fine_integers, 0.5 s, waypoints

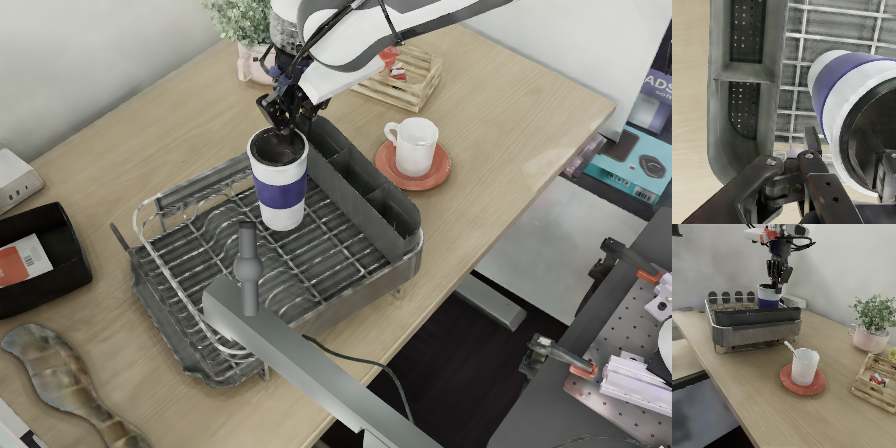R 641 185 212, 3 7 -100, 17 98 7, 30. Camera 102 780 988, 38 -50 -78, -78 -63 2
64105,18473,21204,2672,31047,1067,3012

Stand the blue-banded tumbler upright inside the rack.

63483,18458,29664,2644,31248,1105,2993
